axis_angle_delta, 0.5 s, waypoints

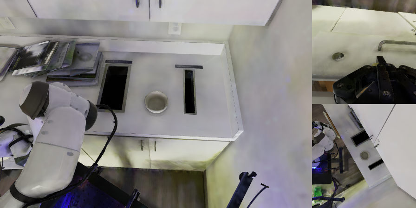R 160 515 -71, 28 18 -94, -51 86 1, 0. Camera 158 -235 1008, 44 25 -86, 49 -87 0

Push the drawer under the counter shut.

position: 4.3 1.6 0.9; rotation: 0.28 -0.69 -0.66 6.8; gripper: 0.0
